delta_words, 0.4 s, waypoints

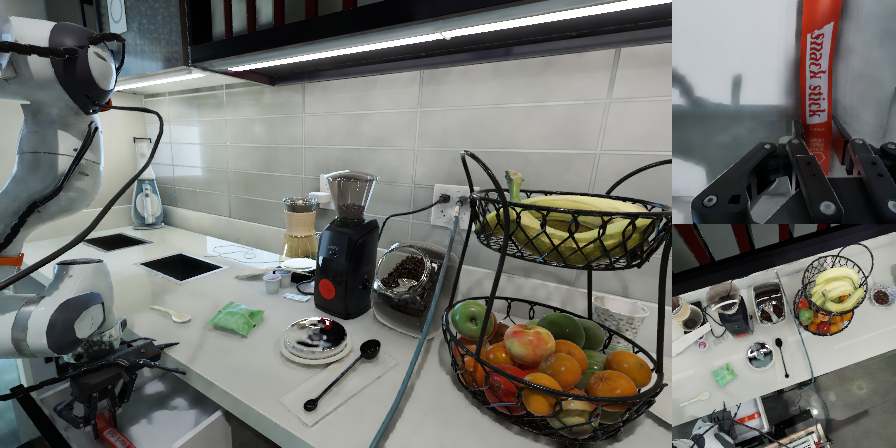R -449 550 549, 0 100 -1, -55 -1 -84, 29. Camera 402, 1 22 98, 100 -3 0

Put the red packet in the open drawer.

R right 1 up 1 away 5 tipaway 1 open 14
